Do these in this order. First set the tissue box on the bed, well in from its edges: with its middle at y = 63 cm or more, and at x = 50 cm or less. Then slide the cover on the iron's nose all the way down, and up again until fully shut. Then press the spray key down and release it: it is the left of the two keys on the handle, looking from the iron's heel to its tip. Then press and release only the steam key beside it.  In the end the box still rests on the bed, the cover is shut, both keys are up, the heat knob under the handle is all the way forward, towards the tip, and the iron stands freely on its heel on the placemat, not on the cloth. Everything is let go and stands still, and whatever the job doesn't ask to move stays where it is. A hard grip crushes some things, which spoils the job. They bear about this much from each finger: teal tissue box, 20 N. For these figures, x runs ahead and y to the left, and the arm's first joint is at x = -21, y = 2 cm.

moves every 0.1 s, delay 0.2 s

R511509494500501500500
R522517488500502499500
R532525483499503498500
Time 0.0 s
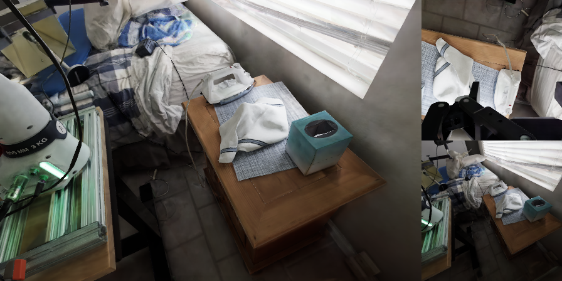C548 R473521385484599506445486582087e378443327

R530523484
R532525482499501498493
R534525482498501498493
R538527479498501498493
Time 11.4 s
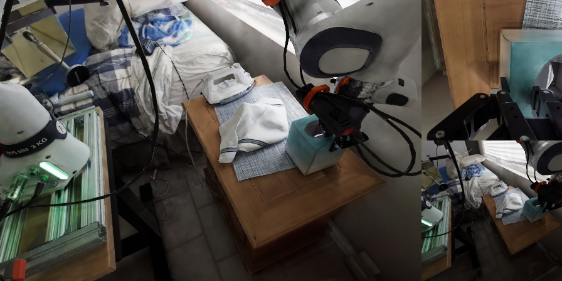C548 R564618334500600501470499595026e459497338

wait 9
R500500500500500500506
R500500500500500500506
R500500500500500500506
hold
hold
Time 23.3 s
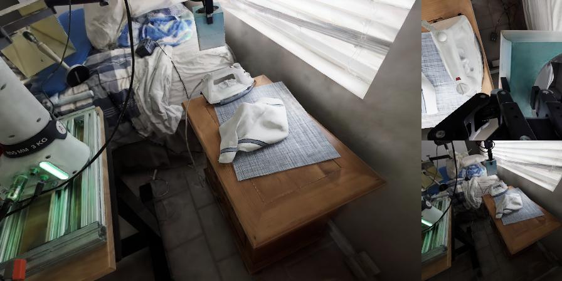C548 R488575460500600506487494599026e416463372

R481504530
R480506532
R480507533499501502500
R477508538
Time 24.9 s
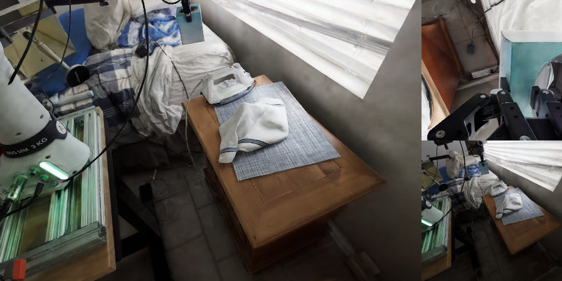C548 R464584498501600507493493600026e413480392

R483512531
R482515533
R482517534500501501500
R479519538500502502500
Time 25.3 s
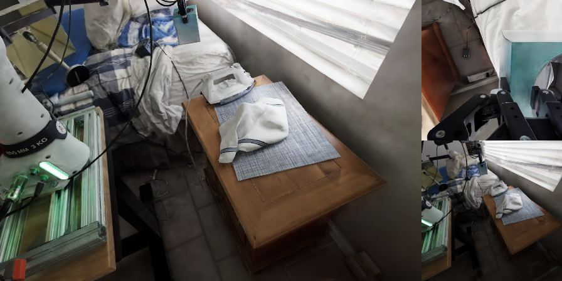C548 R459588507501600507495493600026e412488398

R484515531
R487524525
R492529519
R494531514
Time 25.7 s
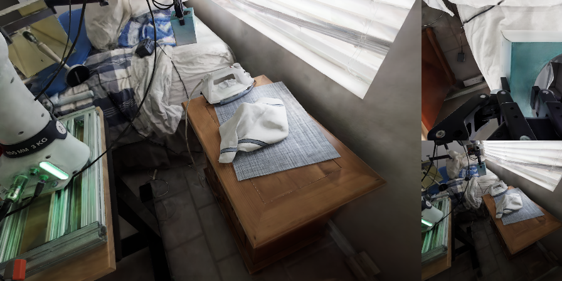C548 R453593517501600507496493600026e410499403

R496530510
R496526507
R497520505
R497515505
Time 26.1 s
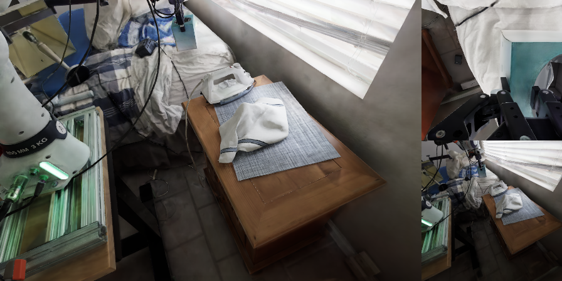C548 R452602519501600506497494600026e410508405

R497511505
R498507505
R498507505
R498508505
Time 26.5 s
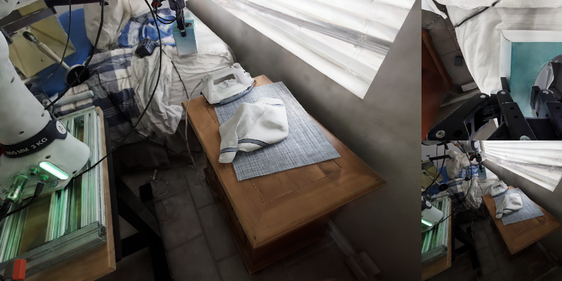C548 R452607519500600506496494600026e411512406

R498509505
R498510505
R498508505
R498505505
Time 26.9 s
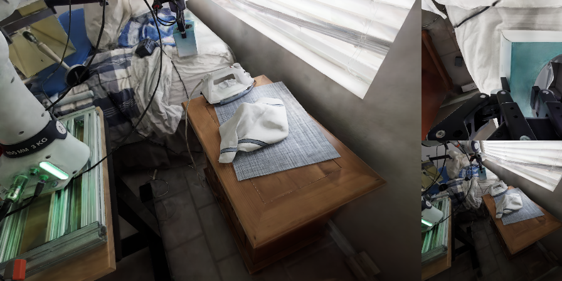C548 R452609519500600505496495600026e411513406

R498502505
R498501505
R498500504
R498501503
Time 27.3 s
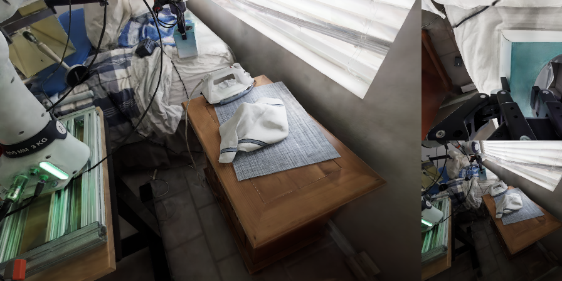C548 R452610519500600506496494600026e411515407

R499501501
hold
hold
hold
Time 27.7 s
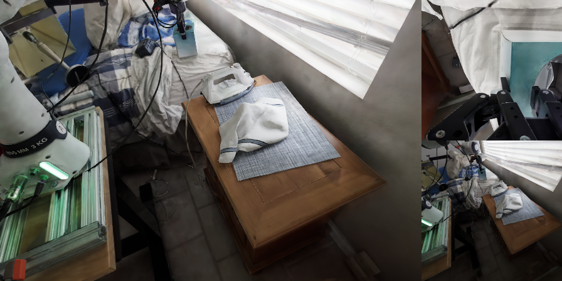C548 R452611520500600507496493600026e411516407

hold
hold
hold
R498499499500500500521
R499499499500500500521
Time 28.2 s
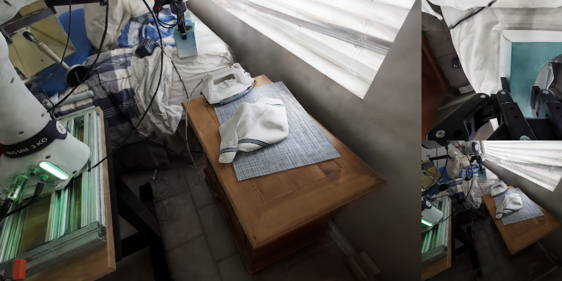C548 R452611520499600507497493600026e411516407

R499500499500500500520
R499500499500500500507
hold
hold
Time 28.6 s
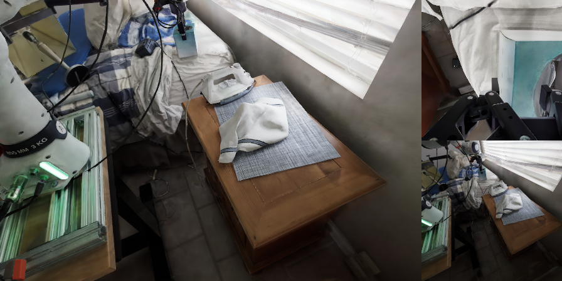C548 R452611520499600507497493600046e411516407

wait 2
R499500498
R499500498
R499499498
R499479497
R499459496
R504443490
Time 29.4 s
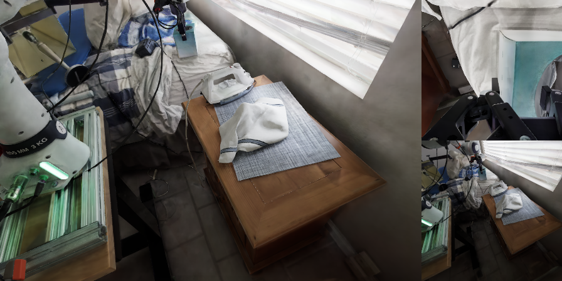C548 R452611520499600507497493600046e411515406

R509436481
R518450468496497501500
R527467458495493502500
R534483453494490503500
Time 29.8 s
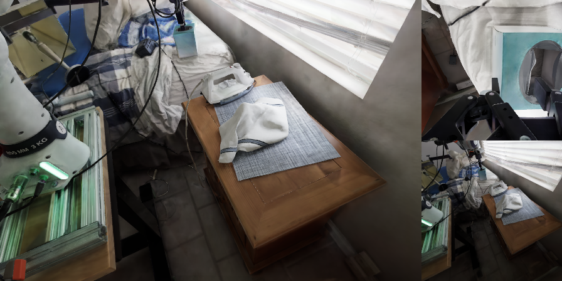C548 R453597521500600510497490600046e411507405

R526494463496492503500
R525498465496492504500
R523497467497492504500
R525495465497491505500
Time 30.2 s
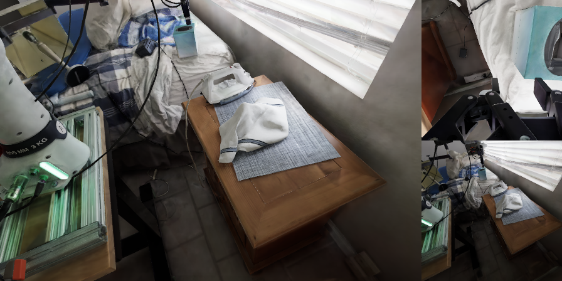C548 R463591510499600506491494599046e415496400

R519494472498493504500
R521492470498493505500
R522491469498492505500
R525491465498491505500
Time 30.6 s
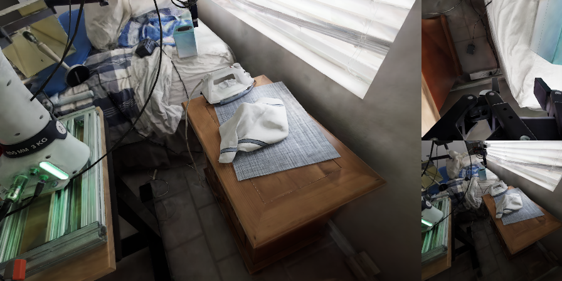C548 R472591500497600503485497599046e419493397

R519492472499493505500
R521492471499493505500
R522492469498492505500
R525492466498491505500
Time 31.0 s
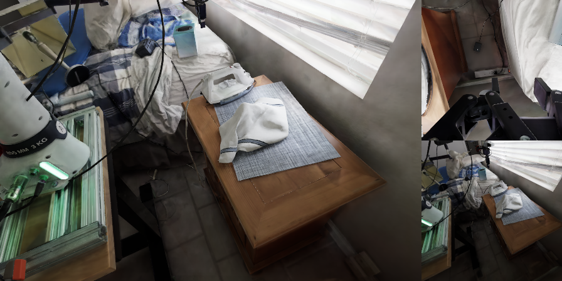C548 R479590493495600501479498598046e422491394

R520493473499493505500
R522494472499492505500
R523496471498491505500
R526497467498490505500
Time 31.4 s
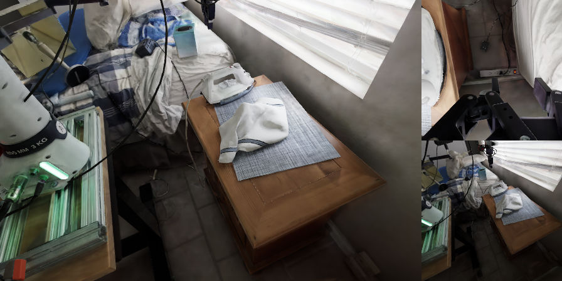C548 R487589484493600499473500596046e425489390

R521497475499492505500
R524499474499493504500
R525501473499493504500
R529504470499493504500
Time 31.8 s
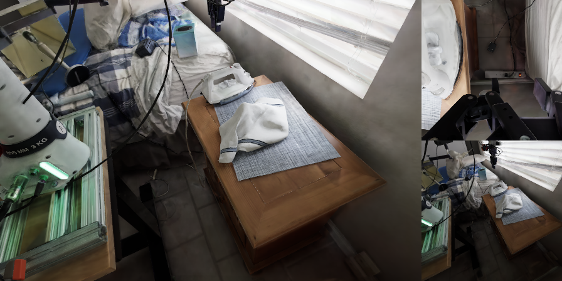C548 R494589475490599496467501594046e429489388

R524504477499494503500
R526509476500496502500
R527514476500497502500
R530518472
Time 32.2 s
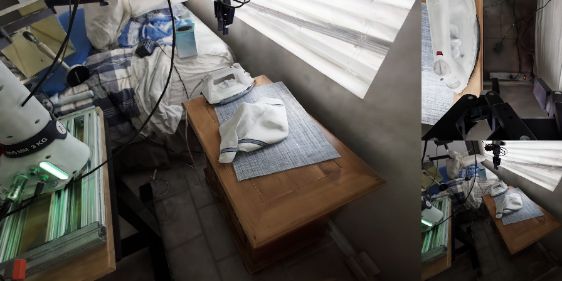C548 R501590467488599494463501593046e432489385

R526517479
R529520479
R530523479
R532526478
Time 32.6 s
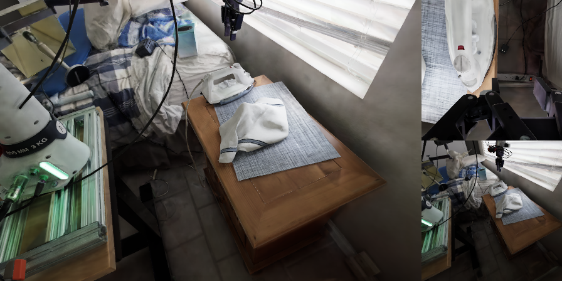C548 R507593459487599494462501593046e436490382

R529523481
R527522483
R524519487
R522517490
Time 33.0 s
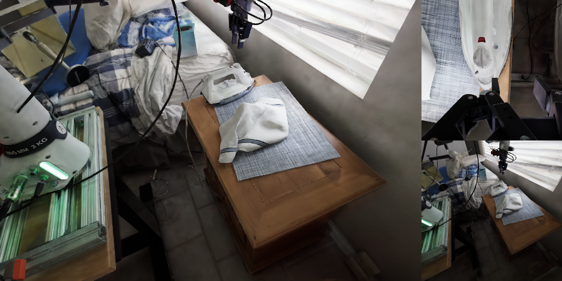C548 R515600451486599494462500593046e439493380

R521515492
R520514494
R519512496
R518511497
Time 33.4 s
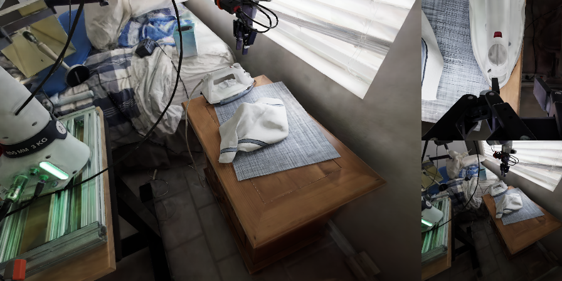C548 R518603447486599494462501593046e441494379

R518510498
R518510498
R518510498
R517509500
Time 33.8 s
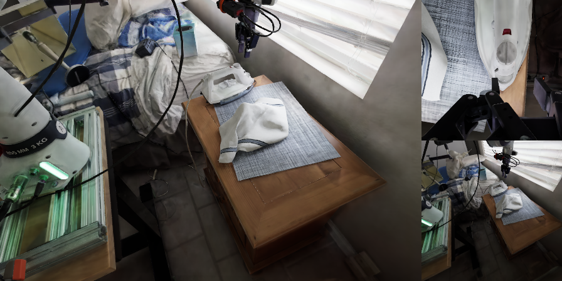C548 R519605445486599494462501593046e442495378

R515508501
R514506503
R513505504
R512504504
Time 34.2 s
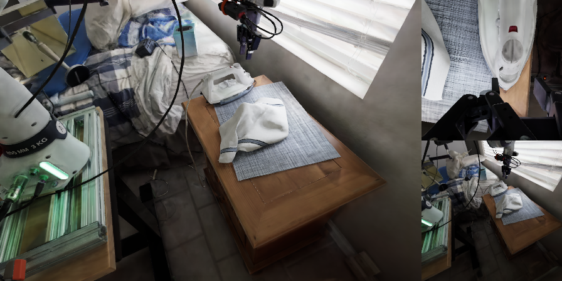C548 R520606444486599494462500593046e443496378

R512505503
R511504503
R510501504
R508496505
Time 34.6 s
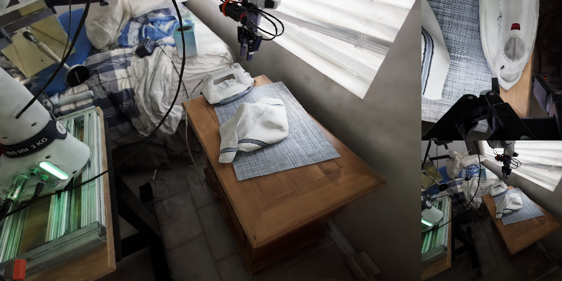C548 R521608443486599493461501592046e443498378

R504493505
R501493502
R498495500
R497498499
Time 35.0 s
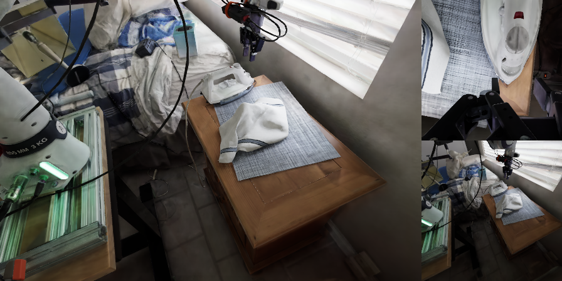C548 R524608445487599494460500592046e444501379

R497499498
R497499498
R498499498
R498499498
R498499498
R498499498
R498499498
R498499498
R498499498
R499499499
R499498499
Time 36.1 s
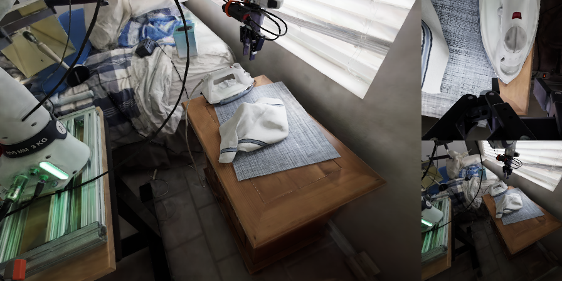C548 R524608445487599494460500592046e444501379

R500498500
R500498500
hold
hold
